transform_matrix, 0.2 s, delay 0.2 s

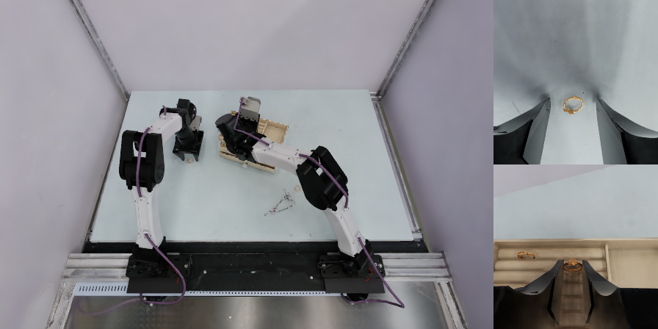R 474 2 150, 91 -32 -26, -34 -94 -2, 20. L 413 248 15, 17 -3 -99, -13 -99 0, 50. Camera -181 14 952, 51 1 -86, 0 -100 -1
right matrix: 0.236 -0.339 0.911 0.474 -0.101 -0.941 -0.324 0.002 0.967 -0.016 -0.256 0.150; gripper: 0.020
left matrix: 0.977 -0.134 0.168 0.413 -0.131 -0.991 -0.027 0.248 0.171 0.005 -0.985 0.015; gripper: 0.050

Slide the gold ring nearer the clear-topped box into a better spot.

right matrix: 0.218 -0.347 0.912 0.475 -0.085 -0.938 -0.336 0.000 0.972 -0.004 -0.234 0.149; gripper: 0.010
left matrix: 0.981 -0.134 0.144 0.409 -0.132 -0.991 -0.019 0.248 0.145 0.000 -0.989 0.009
